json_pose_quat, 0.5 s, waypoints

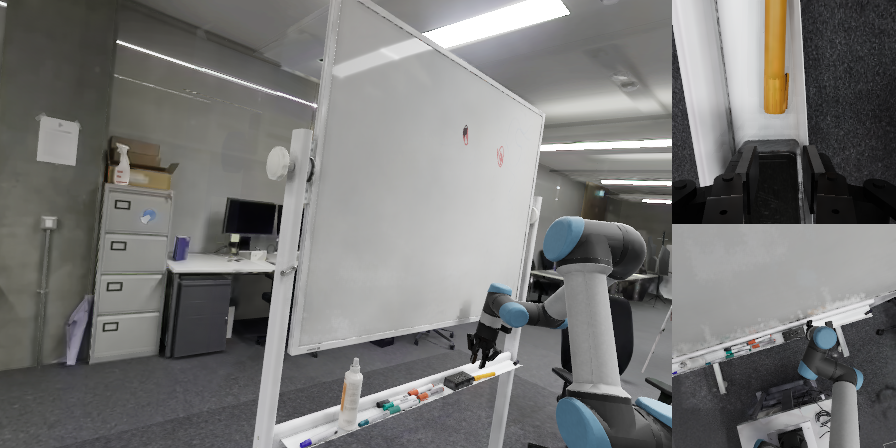R 556 -242 74, 14 -1 -99, -99 6 -14, 27. Camera -117 1057 576, 78 -62 -5, -61 -78 14
{"arm": {"position": [0.556, -0.242, 0.074], "rotation": [0.048, -0.683, 0.727, -0.053], "gripper": 0.027}}

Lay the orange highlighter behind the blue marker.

{"arm": {"position": [0.556, -0.311, 0.074], "rotation": [0.047, -0.677, 0.733, -0.051]}}
